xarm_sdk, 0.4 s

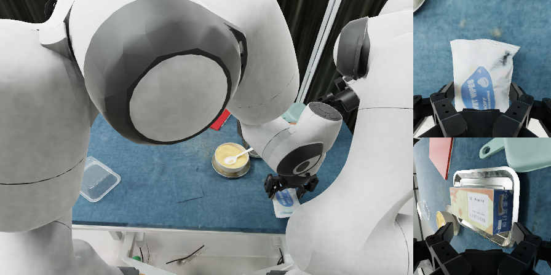R 558 -404 108, -7 74 -67, 4 -67 -74, 85. L 261 -244 55, 0 0 -100, 5 -100 0, 75. Camera -129 4 686, 71 -1 -71, 1 -100 2
right.set_servo_cartesian([558.1, -404.0, 107.9, -131.9, 1.0, 4.6])
right.set_gripper_position(846)
left.set_servo_cartesian([260.8, -244.1, 55.5, -180.0, 0.1, 2.6])
left.set_gripper_position(753)

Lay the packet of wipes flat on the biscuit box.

right.set_servo_cartesian([549.1, -403.8, 108.8, -133.1, 0.4, 6.0])
right.set_gripper_position(446)
left.set_servo_cartesian([268.8, -245.1, 56.3, -180.0, 0.1, 0.7])
left.set_gripper_position(353)
